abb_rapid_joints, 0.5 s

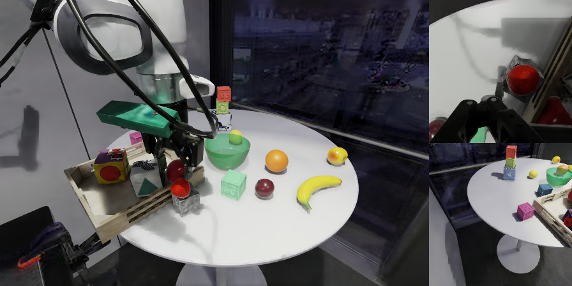R joints -13 -6 1 -145 0 139 -30, 446 -92 127, 0 0 -100, -34 94 0, 67. Camera 259 -419 401, 60 64 -48, 72 -69 -1
MoveAbsJ [-13.3,-6.0,1.1,-144.5,0.3,139.1,-30.3], vmax, fine, tool0;
g_MoveTo 66.8;

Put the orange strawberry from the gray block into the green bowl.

MoveAbsJ [-13.3,2.0,1.1,-145.1,-0.1,147.3,-29.9], vmax, fine, tool0;
g_MoveTo 66.0;
